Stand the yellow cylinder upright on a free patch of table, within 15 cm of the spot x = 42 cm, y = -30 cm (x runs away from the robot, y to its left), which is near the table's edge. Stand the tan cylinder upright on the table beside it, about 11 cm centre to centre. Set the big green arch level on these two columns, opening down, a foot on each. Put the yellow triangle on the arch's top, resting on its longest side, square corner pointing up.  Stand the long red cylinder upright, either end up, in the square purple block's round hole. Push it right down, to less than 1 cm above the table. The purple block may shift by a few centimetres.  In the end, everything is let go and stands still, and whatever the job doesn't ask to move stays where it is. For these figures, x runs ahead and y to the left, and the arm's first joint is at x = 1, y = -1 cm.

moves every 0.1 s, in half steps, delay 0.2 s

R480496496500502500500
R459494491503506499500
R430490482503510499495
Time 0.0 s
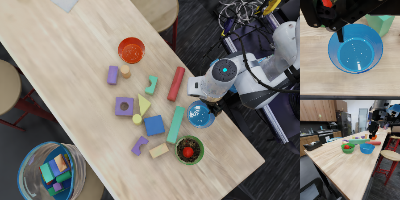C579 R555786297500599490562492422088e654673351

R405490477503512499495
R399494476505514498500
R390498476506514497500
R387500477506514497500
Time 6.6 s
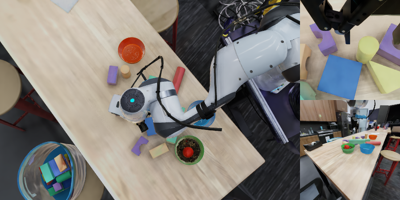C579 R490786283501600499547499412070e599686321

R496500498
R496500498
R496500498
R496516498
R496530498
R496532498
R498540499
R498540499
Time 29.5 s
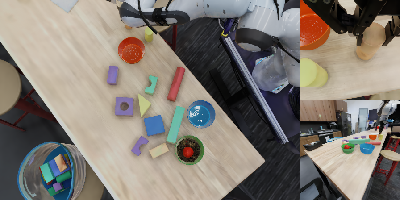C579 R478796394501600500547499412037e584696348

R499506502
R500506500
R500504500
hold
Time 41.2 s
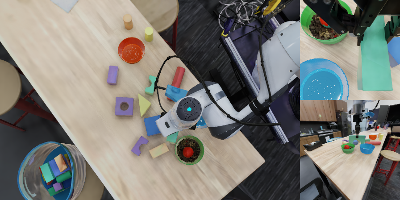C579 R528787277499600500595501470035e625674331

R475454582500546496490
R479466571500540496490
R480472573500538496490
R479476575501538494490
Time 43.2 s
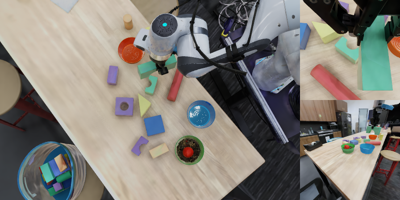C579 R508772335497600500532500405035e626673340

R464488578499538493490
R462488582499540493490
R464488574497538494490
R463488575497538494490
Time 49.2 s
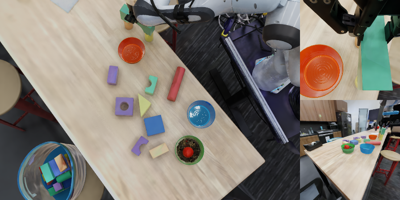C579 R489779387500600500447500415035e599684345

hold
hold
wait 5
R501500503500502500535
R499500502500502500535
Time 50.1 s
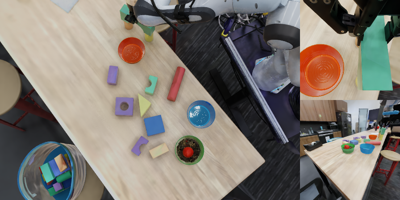C579 R489778386500600500447500415035e599683345

R499500502500502500535
R499500502500502500527
R499500502500502500517
R499498502500502500508
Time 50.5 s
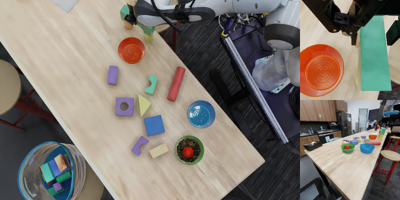C579 R489778386500600500447500415057e599683345

R499480502
R499462502
R501430494500510500500
R504404484501518498500
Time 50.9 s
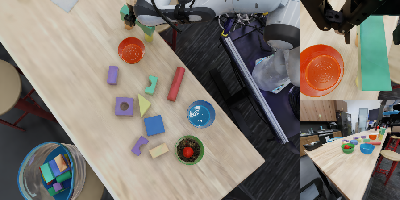C579 R489778386500600500447500415070e599683345

R508416456500526496500
R510438432502530496500
R513464418503530495500
R517494411506528494500
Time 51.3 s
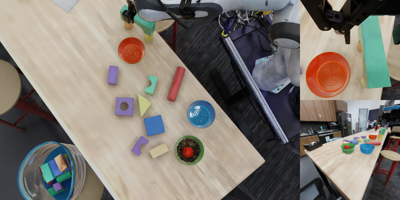C579 R489767383498600498439497421070e603681344

R522516411507526492500
R526526412506526494500
R521522441505520496500
R519522442505518498500
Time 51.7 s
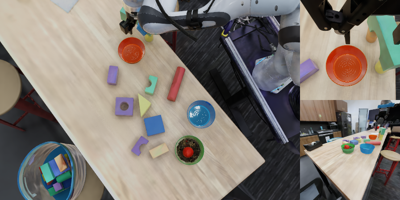C579 R489765368499600497428497430070e606679342

R517524441505518498500
R519528428507520499500
R516522442507516499500
R515524440507516499500
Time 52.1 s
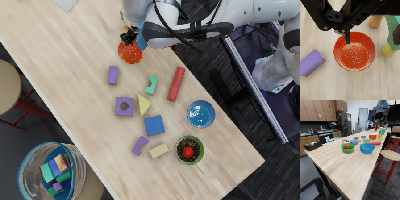C579 R491768357500600497421498438070e608679340

R514524437506518501500
R515528428506520501500
R515522444506516501500
R514524441507516499500
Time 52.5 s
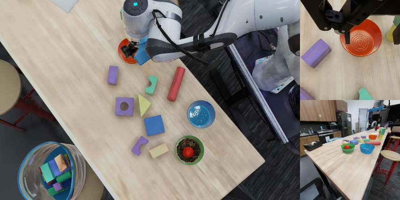C579 R492772346500600497416499446070e609678338

R514524437507518499500
R515528428506520501500
R510522444506516501500
R511524442506516501500
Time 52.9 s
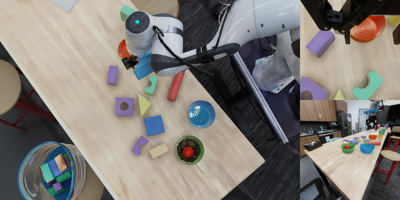C579 R494776335500600497411499454070e610678336

R511526440506518501500
R512530429506520501500
R508526445506516501500
R507530442507516499500
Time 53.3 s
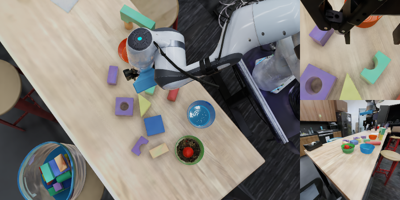C579 R495779324500600497407499463070e610678334

R503536440507518499500
R502542435507520499500
R499538447506516501500
R497542455506514501500
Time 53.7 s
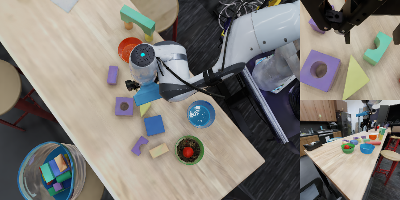C579 R498782313500600497404499471070e610678331

R496540466506514501500
R495540472506514501500
R496536475504512500500
R496532477504510500500
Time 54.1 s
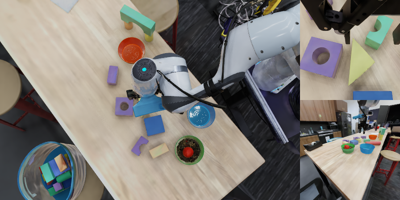C579 R498787305500600498402499479070e608679329

R495526484504506500500
R494524490504504500500
R494526494
R495528497504504500500
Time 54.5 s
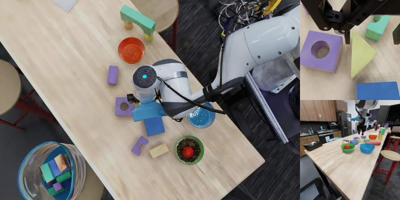C579 R499790301500600498401500484070e607680327

R495530497
R496530495504504500500
R496524495
R496518495
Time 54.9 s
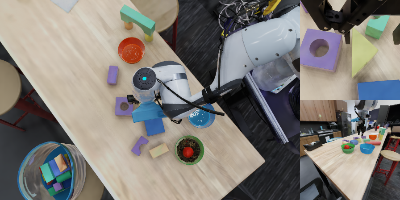C579 R499793301500600499401500486070e606681327

R495514497
R495512497
R496510500
R495506502
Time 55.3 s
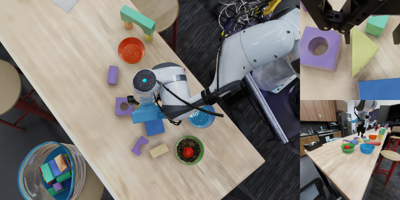C579 R499794300500600499401500487070e605681326

R495502504
R495498504
R496498503
R496496503
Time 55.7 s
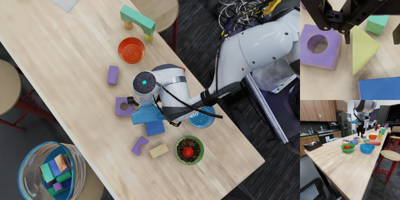C579 R499796300500600500401500487070e604682326

R497496501
R497498501
hold
hold
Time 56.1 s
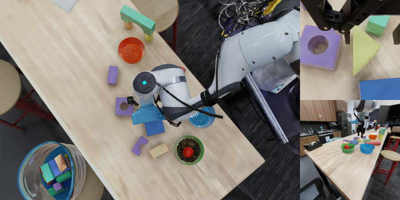C579 R498795300500600500401500487070e604682325

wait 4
R499512497
R499522497
R499530497
R497528496
R497526496
R497522496
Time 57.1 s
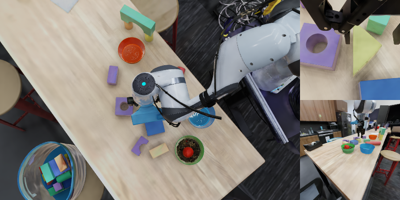C579 R498798300500600501401501487070e603682325

R497520496
R500520496
R500516496
R500512496
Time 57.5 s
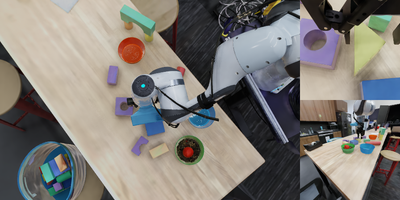C579 R498801300500600502401501487070e602683324

R503508495
R503504495
R503502495
R503502495
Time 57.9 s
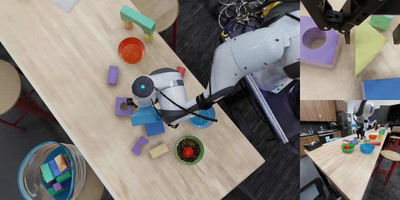C579 R498803301500600502401501487070e601684323

R503502495
R505504496
R505504496
R506504497496500500460
R506502497496500500460
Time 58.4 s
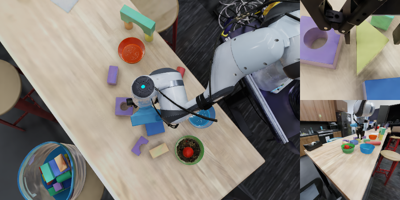C579 R497803300500600502401500487070e601684323

R505500498498500499460
R503500499498498499460
R503498499498498499460
R503498499498498499460
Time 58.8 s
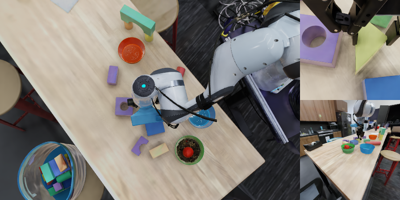C579 R498804300500600500401500488050e601684323

R502498501500498500460
hold
hold
hold
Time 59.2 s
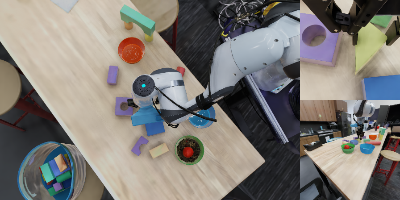C579 R498804300500600500401500487050e601684323

hold
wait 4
R501482503
R501464503
R501444503
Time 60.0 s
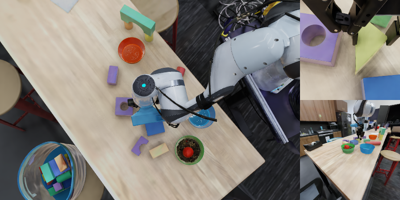C579 R498804300500600500401500487050e601684324

R503428504
R504420505500502496490
R502420505500504496490
R498428517494512490490
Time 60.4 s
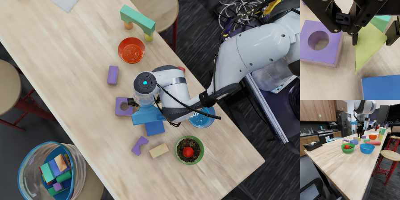C579 R498797299499600498401499487050e604682325

R495438525485522485490
R492448539477530480490
R491452550471536477490
R489456558468536475490
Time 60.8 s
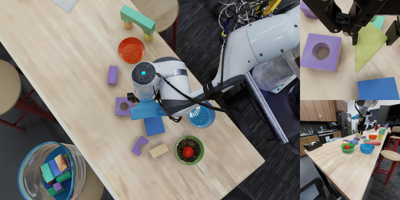C579 R499786301502600493400502492050e608680329

R489458560468536475490
R488460562466534474490
R486464563466534474490
R483468564466534474490
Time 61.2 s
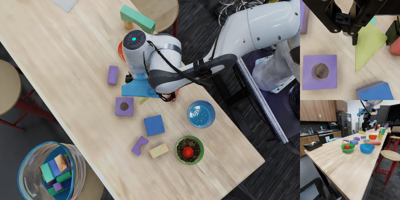C579 R499781310509597478401511508050e607679332

R479472566468534475490
R476476569468534475490
R475476571466534474490
R475476571466534474490
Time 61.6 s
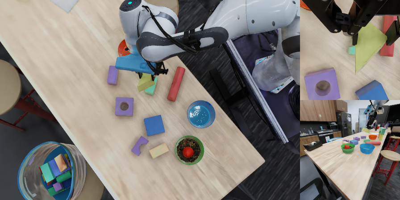C579 R500774322514589457407526524050e605680338

R474476572467534473490
R474476572467534473490
R473474574468536471490
R473474574468536471490
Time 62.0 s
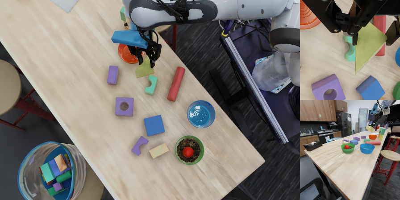C579 R500770334513578439415541534050e600683343

R473474574468536471490
R475474575469534469490
R474474577469534469490
R474476577469534469490
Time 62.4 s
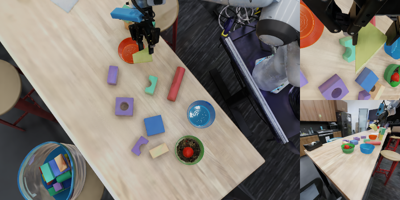C579 R499765345508564424427556540050e596686349

R474476580469534469490
R476476580469534469490
R476476580467532468490
R478476581466532470490
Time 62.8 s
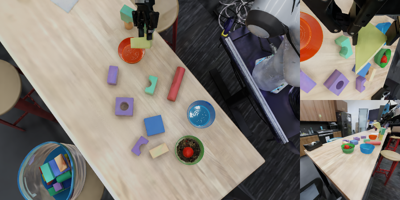C579 R498760357499549413442571541050e593690356

R478476581466532470490
R479480580466532470490
R480482578467530468490
R482486574467530468490
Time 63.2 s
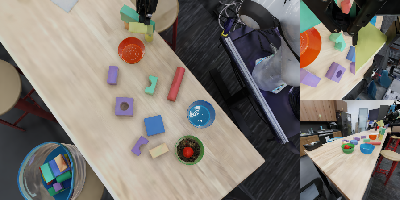C579 R497755369487534407458583536050e591693363

R482492570466530470490
R483500564465530469490
R486506559464530471490
R488518551462532470490
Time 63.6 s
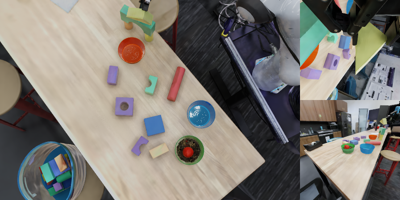C579 R495752381473520406474593527050e591696369

R490524543464530471490
R492522527471522477490
R490528518477518480490
R487528511481516480490
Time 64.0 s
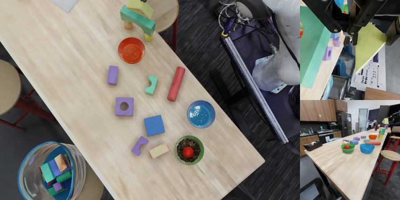C579 R495753389459507409488598514050e592697372

R484530509483516481490
R484528507486514483490
R485526506489512487490
R486526504491508488490
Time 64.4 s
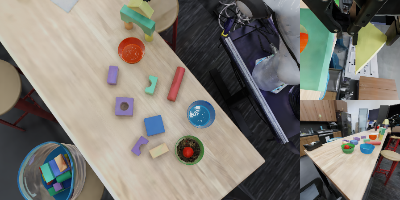C579 R495756391452502412494600505050e592697373

R487526502492508489490
R487524502494506490490
R486520501496504491490
R486514501496502491490
